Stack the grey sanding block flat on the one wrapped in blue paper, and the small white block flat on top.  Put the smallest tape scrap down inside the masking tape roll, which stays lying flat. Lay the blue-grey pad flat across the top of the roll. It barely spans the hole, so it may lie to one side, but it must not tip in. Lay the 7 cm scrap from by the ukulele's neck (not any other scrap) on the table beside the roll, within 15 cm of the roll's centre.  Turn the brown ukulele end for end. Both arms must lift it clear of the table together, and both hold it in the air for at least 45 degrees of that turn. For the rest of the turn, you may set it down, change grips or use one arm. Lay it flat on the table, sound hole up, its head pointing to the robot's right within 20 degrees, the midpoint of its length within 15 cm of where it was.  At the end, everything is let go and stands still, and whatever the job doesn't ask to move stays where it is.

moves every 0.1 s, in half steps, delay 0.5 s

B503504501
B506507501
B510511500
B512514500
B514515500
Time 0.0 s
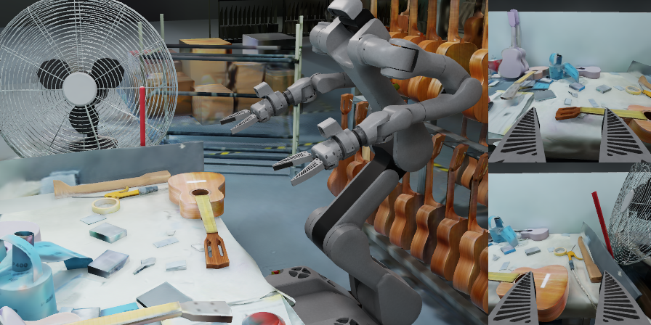C520 R484655768411534470468501595119e641605803 L529654646412533467466501594118e682604700 E500544

B514516500
B514516500
B514516500
B514516500
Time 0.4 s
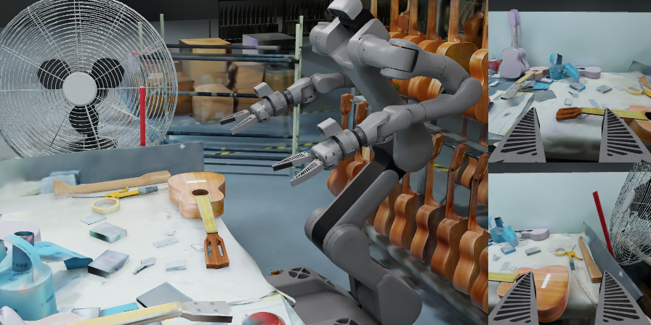C520 R483655766411534470468501595119e641605802 L528654644412533467466501594118e681604698 E500544

B514516500
B515516500
B515516500
B515516500
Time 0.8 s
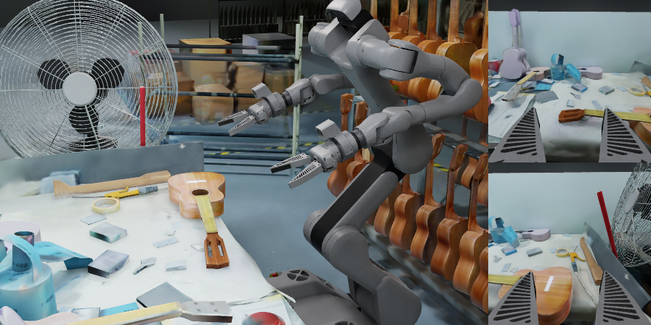C520 R482655762411534470468501595119e639605797 L526654639412533467466501594118e679604694 E500544

B514516500
B514516500
B514516500
B514516500
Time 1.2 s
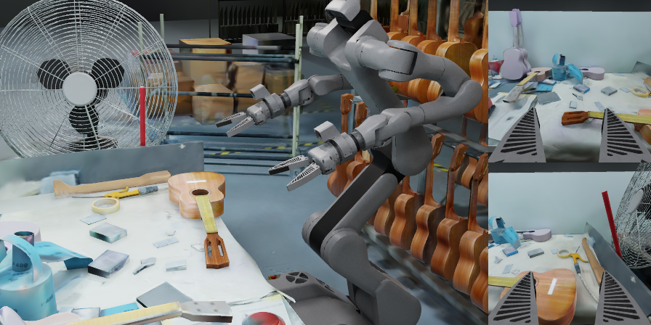C520 R480655757411534470468501595119e637605793 L524654635412533467466501594118e678604689 E500544

B514516500
B514516500
B514516500
B515516500
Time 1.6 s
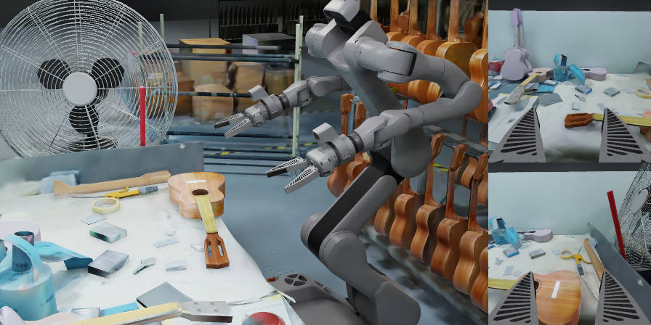C520 R478655753411534470468501595119e636605788 L523654630412533467466501594118e676604685 E500544

B515516500
B515516500
B514516500
B514516500
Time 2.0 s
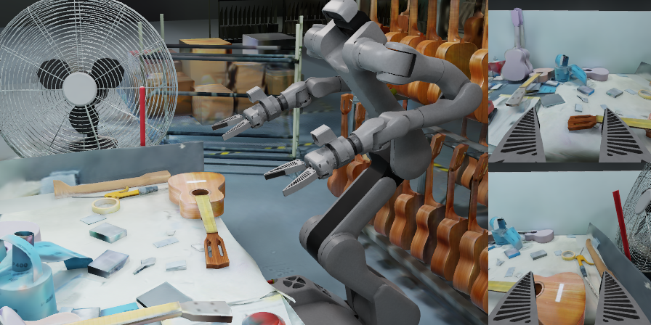C520 R476655748411534470468501595119e634605784 L521654626412533467466501594118e674604680 E500544

B514516500
B514516500
B514516500
B514516500
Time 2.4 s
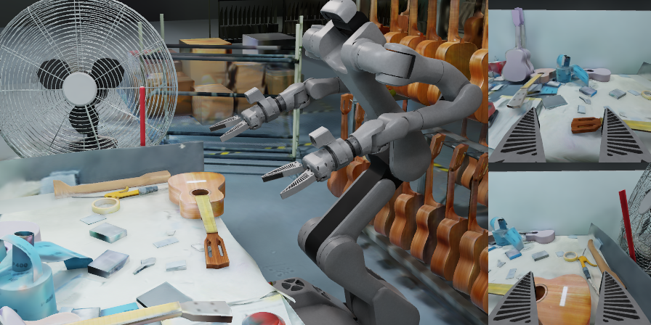C520 R475655743411534470468501595119e632605779 L519654621412533467466501594118e672604676 E500544

B514516500
B515516500
B515516500
B515516500
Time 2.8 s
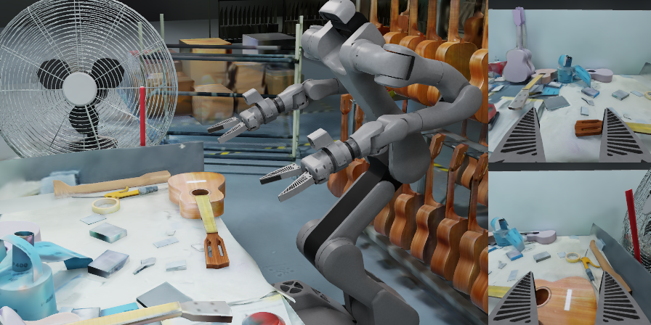C520 R473655739411534470468501595119e630605775 L518654617412533467466501594118e671604671 E500544

B514516500
B514516500
B514516500
B514516500
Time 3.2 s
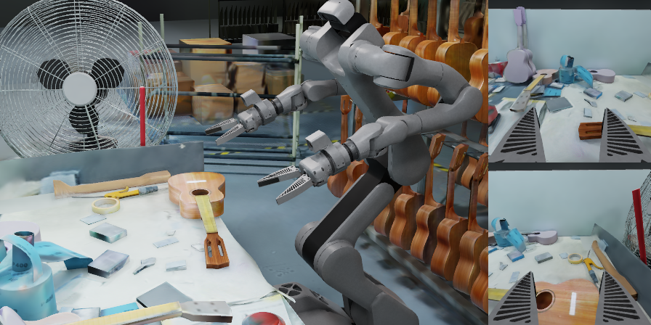C520 R471655734411534470468501595119e629605770 L516654612412533467466501594118e669604667 E500544

B514516500
B514516500
B514516500
B515516500
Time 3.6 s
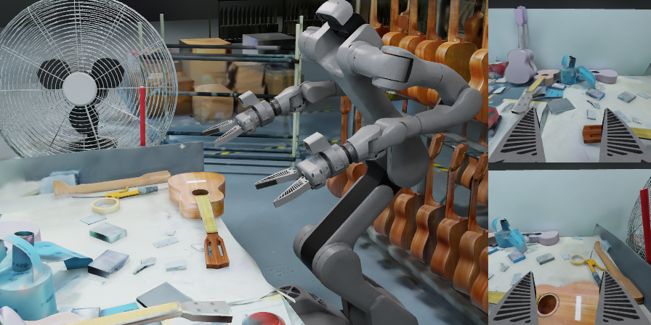C520 R469655730411534470468501595119e627605765 L514654608412533467466501594118e667604662 E500544

B515516500
B515516500
B514516500
B514516500
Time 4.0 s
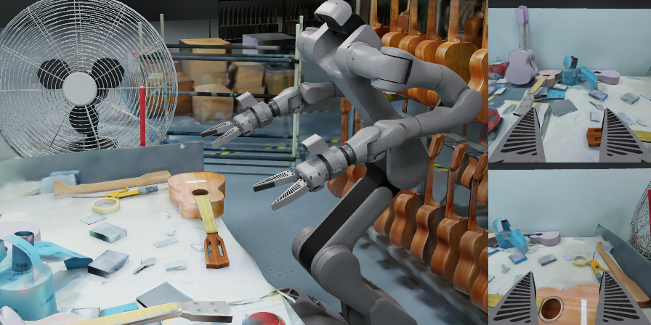C520 R468655725411534470468501595119e625605761 L512654603412533467466501594118e665604658 E500544

B514516500
B514516500
B514516500
B514516501
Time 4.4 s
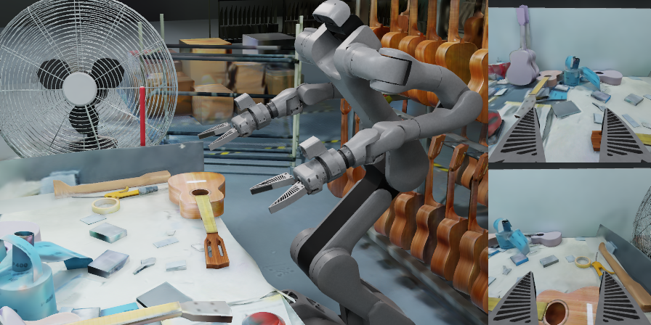C520 R466655721411534470468501595119e624605757 L511654599412533467466501594118e664604654 E500544

B514516500
B514516500
B516513500
B518509500
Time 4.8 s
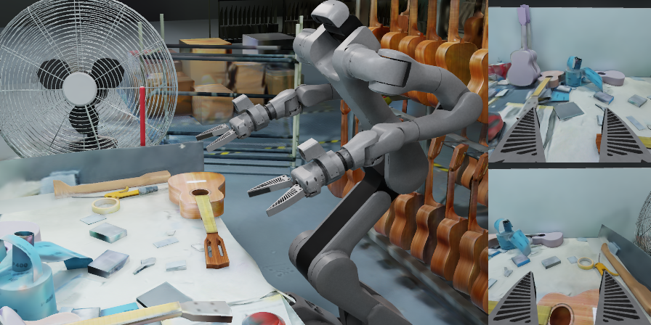C520 R464655717411534470468501595119e622605752 L509654595412533467466501594118e662604649 E500544

B520505500
B521503500
B521502500
B521501500
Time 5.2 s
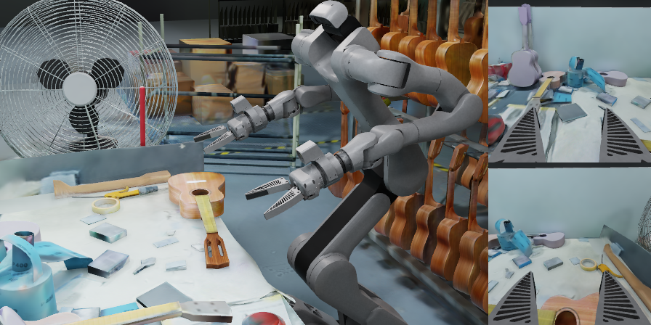C520 R463655712411534470468501595119e620605748 L507654590412533467466501594118e660604644 E500544

B521501500
B521501500
B521501500
B521501500
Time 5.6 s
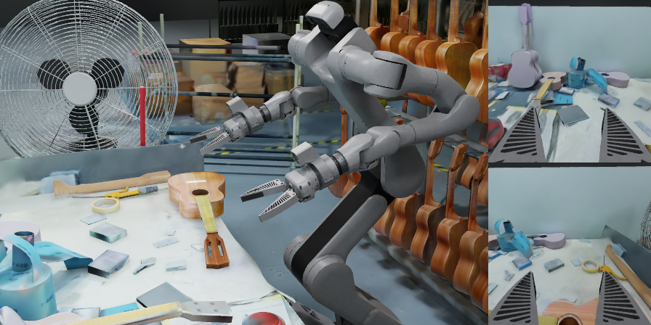C520 R459655709411534470468501595119e616605745 L503654587412533467466501594118e656604641 E500544

B521501500
B521501500
B521501500
B521501500
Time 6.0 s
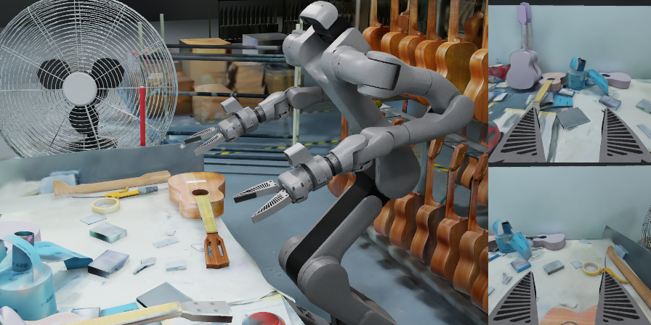C520 R454655707411534470468501595119e612605743 L499654585412533467466501594118e652604640 E500544

B521501500
B522501500
B522501500
B522501500
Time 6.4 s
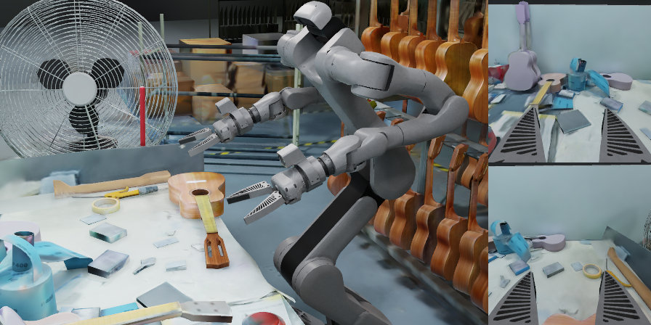C520 R450655706411534470468501595119e607605741 L494654584412533467466501594118e647604638 E500544

B521501500
B521501500
B521501500
B521501500
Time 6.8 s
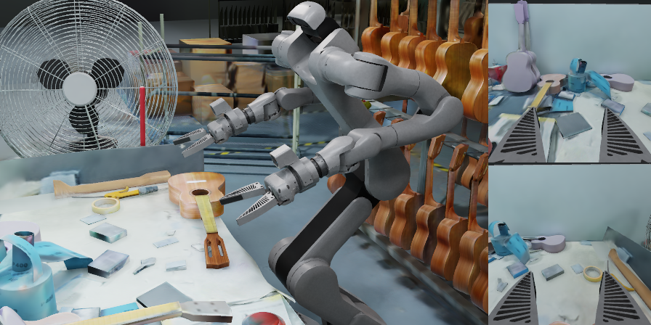C520 R445655704411534470468501595119e602605740 L489654582412533467466501594118e643604636 E500544

B521501500
B521501500
B521501500
B521501500
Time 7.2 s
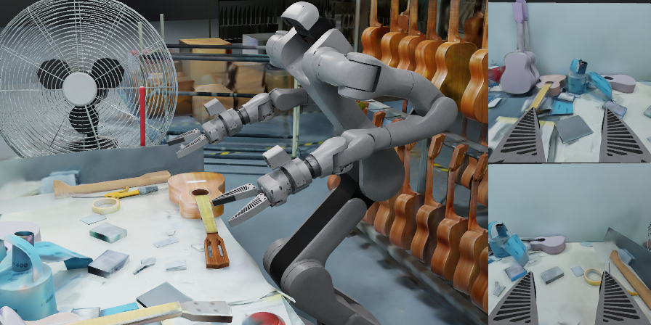C520 R440655702411534470468501595119e598605738 L485654580412533467466501594118e638604635 E500544

B516501500
B511501500
B507501500
hold
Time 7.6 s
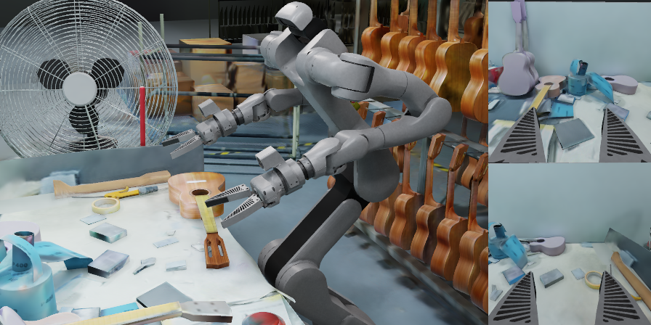C520 R436655701411534470468501595119e593605736 L480654578412533467466501594118e634604633 E500544

hold
hold
hold
hold
